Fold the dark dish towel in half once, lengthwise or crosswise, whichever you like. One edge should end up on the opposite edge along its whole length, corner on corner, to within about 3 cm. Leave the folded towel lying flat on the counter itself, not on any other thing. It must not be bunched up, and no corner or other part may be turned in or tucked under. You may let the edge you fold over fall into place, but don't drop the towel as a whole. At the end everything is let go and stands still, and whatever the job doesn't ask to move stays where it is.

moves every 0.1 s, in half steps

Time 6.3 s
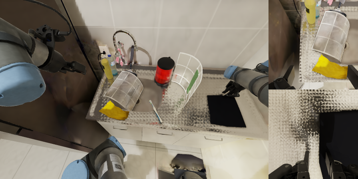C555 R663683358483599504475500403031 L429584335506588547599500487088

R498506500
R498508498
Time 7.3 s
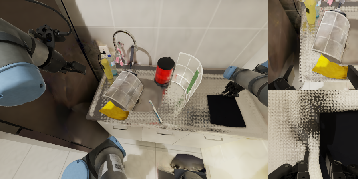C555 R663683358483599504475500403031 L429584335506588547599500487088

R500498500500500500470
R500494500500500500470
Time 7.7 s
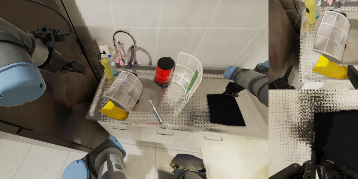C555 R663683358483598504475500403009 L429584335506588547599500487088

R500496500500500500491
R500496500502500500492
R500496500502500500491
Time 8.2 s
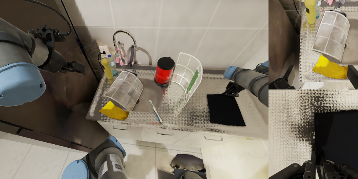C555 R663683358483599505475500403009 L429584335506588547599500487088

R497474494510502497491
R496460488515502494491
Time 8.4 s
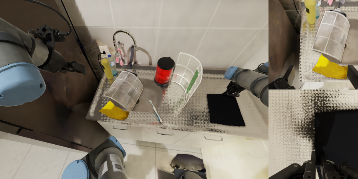C555 R662680357485599508475504403009 L429584335506588547599500487088

R496456486516502496491
R495452481519500493491
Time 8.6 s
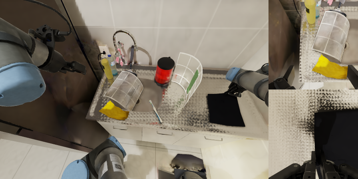C555 R662676356487598513474510404009 L429584335506588547599500487088

R492450477521500493492
R492450473527500490492
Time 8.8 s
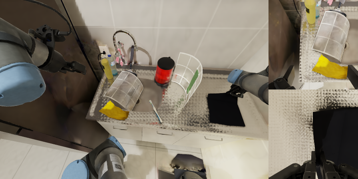C555 R661671353489597520475517405009 L429584335506588547599500487088

R492452473533500489491
R495470482523500492492
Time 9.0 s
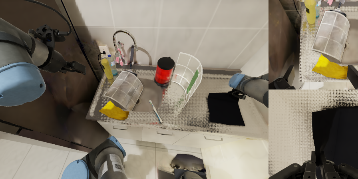C555 R661667351493595530475527407009 L429584335506588547599500487088

R497486492510500499491
hold
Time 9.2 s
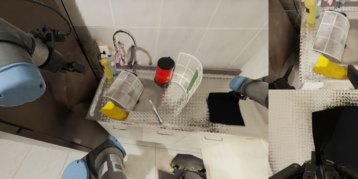C555 R660666350493595532475529408009 L429584335506588547599500487088

hold
hold
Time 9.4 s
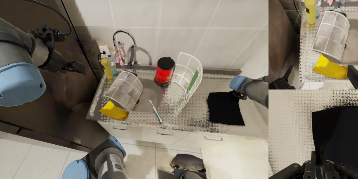C555 R660666350493595532475529408009 L429584335506588547599500487088

hold
R496488484517500493492
R492472471533500489492
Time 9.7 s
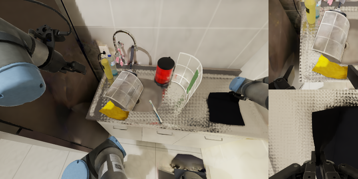C555 R660665349495593537476535409009 L429584335506588547599500487088

R486462458542500486492
R488464461541500488492
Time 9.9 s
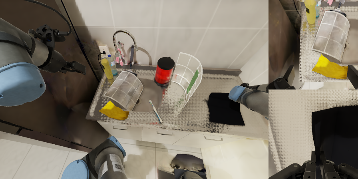C555 R659662346499587549478548415009 L429584335506588547599500487088

R489474465535500489492
R491480469529500492492
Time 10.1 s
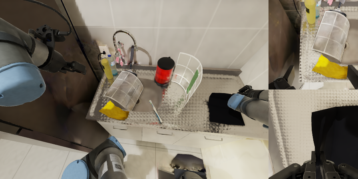C555 R658660342501581559480558421009 L429584335506588547599500487088

R490484473525500492492
R492488477519500495492
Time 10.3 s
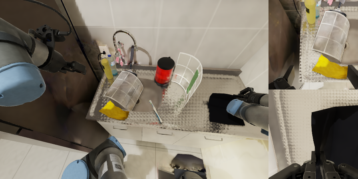C555 R657658340503576565481564426009 L429584335506588547599500487088

R492488477519500495492
R492490475521500495492
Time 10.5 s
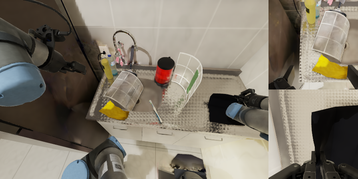C555 R657657338504572569482569430009 L429584335506588547599500487088

R492492471525500492492
R492496475519500493492
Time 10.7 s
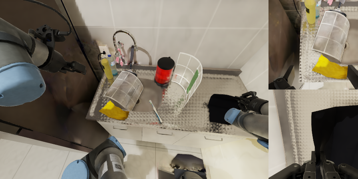C555 R656656336506566575484575435009 L429584335506588547599500487088

R492498475518500495492
R490498473516500496492
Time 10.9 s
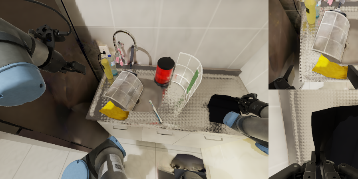C555 R655656333507562578485578439009 L429584335506588547599500487088

R489500469518500495492
R489498469518500495492
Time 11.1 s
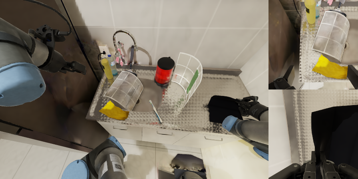C555 R654656331508557582487582444009 L429584335506588547599500487088

R492500475516502496492
R492502475514502496492
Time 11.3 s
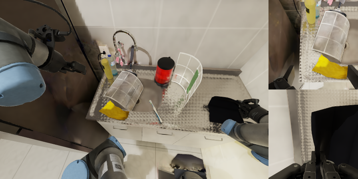C555 R654655329509553584488585448009 L429584335506588547599500487088

R492504473512500496492
R491506467512500498492
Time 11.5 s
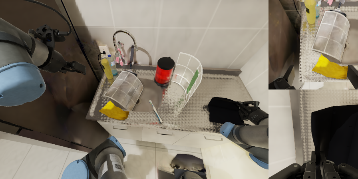C555 R653656326510549586489587452009 L429584335506588547599500487088

R489506469512500496492
R490506471512502496492
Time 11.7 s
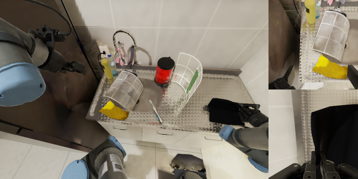C555 R652656323511546588490589455009 L429584335506588547599500487088

R492510471510500497492
R492512471508500499492
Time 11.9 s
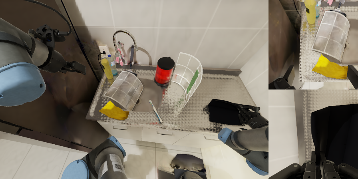C555 R651657321512543590491590458009 L429584335506588547599500487088

R492514471508500499492
R490512471508502499492
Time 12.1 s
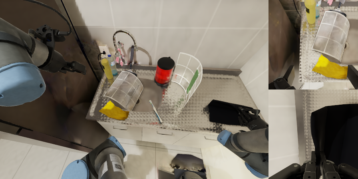C555 R651658318512540591491591460009 L429584335506588547599500487088

R490514471506502499492
R490516471
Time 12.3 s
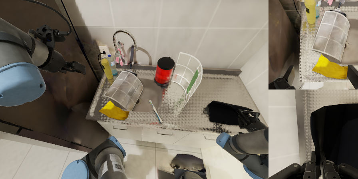C555 R650659315513539591491592462009 L429584335506588547599500487088

R492518473
R492518473
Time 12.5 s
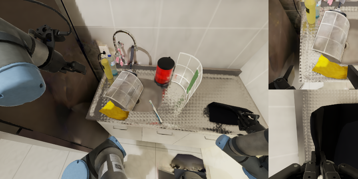C555 R649661313513539591491592462009 L429584335506588547599500487088

R492518473
R490518473498500502492
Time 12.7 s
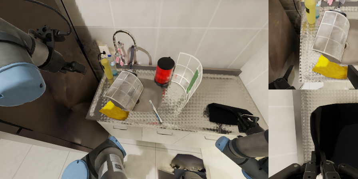C555 R648662311513539591491592462009 L429584335506588547599500487088

R492522475496502503492
R493524479493502505492
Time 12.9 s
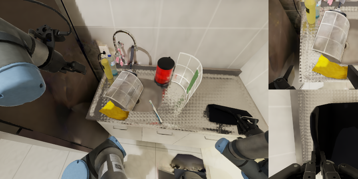C555 R648664309513540591490592461009 L429584335506588547599500487088

R495524481492502503492
R493520483492500503492
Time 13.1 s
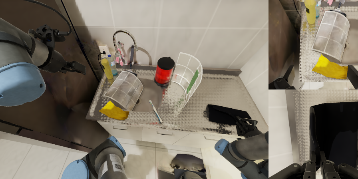C555 R647666307512542590489590459009 L429584335506588547599500487088

R495516482494500503492
R496518484494500503492
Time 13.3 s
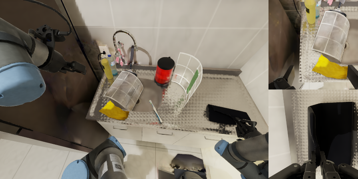C555 R647668305512544589488590457009 L429584335506588547599500487088

R496512488496500503492
R495512491494500503492
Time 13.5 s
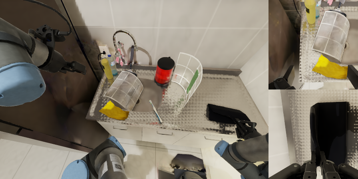C555 R647669304512545588487589456009 L429584335506588547599500487088

R497514492492502503492
R499514492492502503492
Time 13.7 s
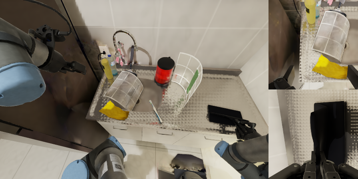C555 R646670304512548587486588454009 L429584335506588547599500487088

R497512494
R497510494496500501492
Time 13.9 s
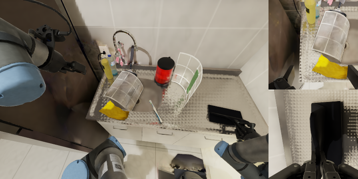C555 R646671303512549586485587453009 L429584335506588547599500487088

R497508494496500501492
R499510494494500503492
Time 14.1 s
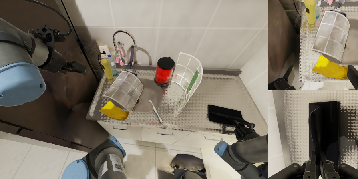C555 R646672303512550586485586452009 L429584335506588547599500487088

R497506496
R497506496496500501492
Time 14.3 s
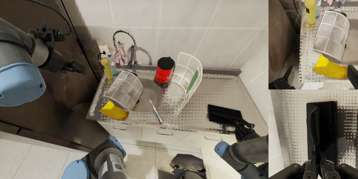C555 R646673302511551585484586451009 L429584335506588547599500487088

R497504496
R497506496496500501492
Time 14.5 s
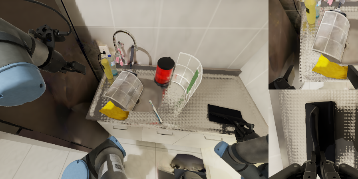C555 R646673302511552585484585450009 L429584335506588547599500487088

R498504498
R498506498
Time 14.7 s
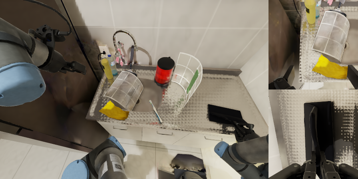C555 R646674302511553584484585449009 L429584335506588547599500487088

R500504498498500500492
R497506496
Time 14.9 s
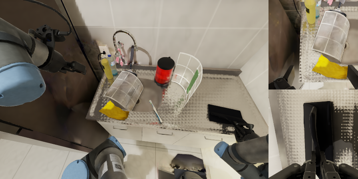C555 R646674302511553584484584449009 L429584335506588547599500487088

R497506496496500503492
R497504496
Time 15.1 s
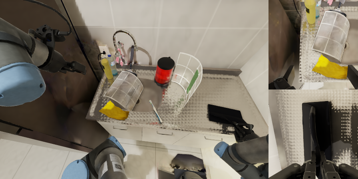C555 R646675301511554584483584448009 L429584335506588547599500487088

R500506498
R500504498498500500492
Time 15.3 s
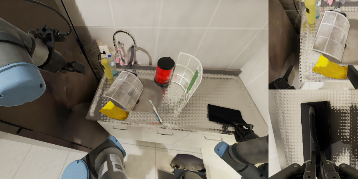C555 R646675301510554583483584448009 L429584335506588547599500487088

R499506496
R500504498496500501492
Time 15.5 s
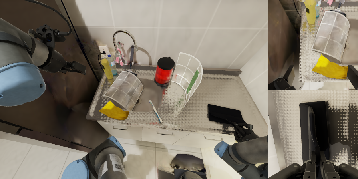C555 R646676301510555583483583447009 L429584335506588547599500487088

hold
hold
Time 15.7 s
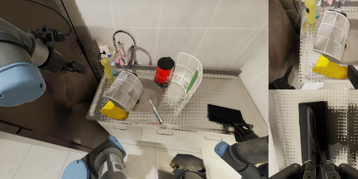C555 R646676301510556582483583446009 L429584335506588547599500487088

hold
hold
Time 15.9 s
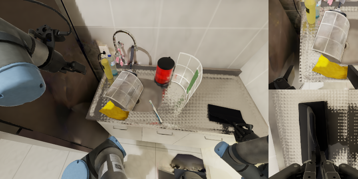C555 R646676301510556582483583446009 L429584335506588547599500487088

R498498500500500500530
R498498500500500500530
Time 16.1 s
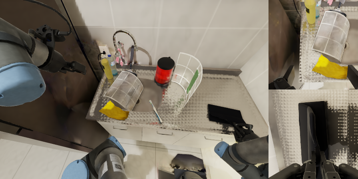C555 R645676301510556582483583446015 L429584335506588547599500487088

R500500500500500500530
R500500500500500500517
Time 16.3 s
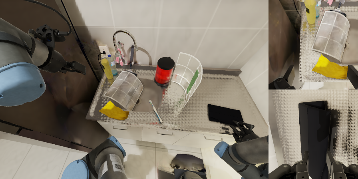C555 R645676301510556582483583446036 L429584335506588547599500487088

R500500500500500500505
hold
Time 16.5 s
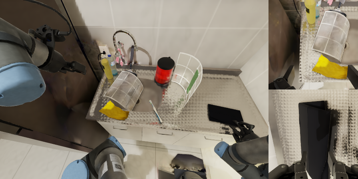C555 R645676301510556582483583446039 L429584335506588547599500487088

hold
hold
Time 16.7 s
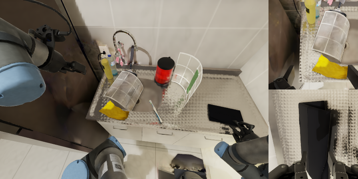C555 R645676301510556582483583446039 L429584335506588547599500487088

hold
hold
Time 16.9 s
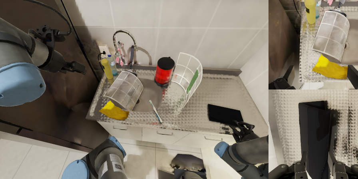C555 R645676301510556582483583446039 L429584335506588547599500487088

hold
hold
R499480482494500503500
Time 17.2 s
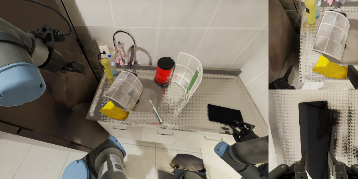C555 R645676301510556582483582446039 L429584335506588547599500487088

R497462466487498506500
R494440460483498507500
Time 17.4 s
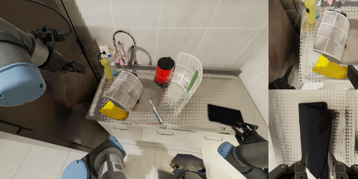C555 R645672297508560579481579442039 L429584335506588547599500487088

R495436468482498505500
R497432478482498505500
